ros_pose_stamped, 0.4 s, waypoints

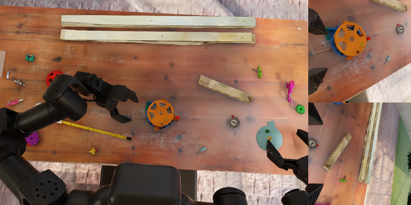R 263 -445 252, 75 32 -57, 39 -92 -2, 108. L 328 77 148, -12 -50 -86, -96 28 -3, 70. Camera 141 -22 1122, 22 2 -97, 7 -100 0
right_pose: {position: {x: 0.2631, y: -0.4448, z: 0.2522}, orientation: {x: -0.871, y: -0.171, z: -0.451, w: 0.098}}
right_gripper: {position: 0.1078}
left_pose: {position: {x: 0.3280, y: 0.0773, z: 0.1477}, orientation: {x: 0.575, y: -0.772, z: 0.173, w: 0.206}}
left_gripper: {position: 0.0695}

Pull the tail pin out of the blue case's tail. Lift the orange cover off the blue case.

left_pose: {position: {x: 0.3408, y: 0.0095, z: 0.1240}, orientation: {x: 0.349, y: -0.912, z: 0.081, w: 0.202}}
left_gripper: {position: 0.0693}
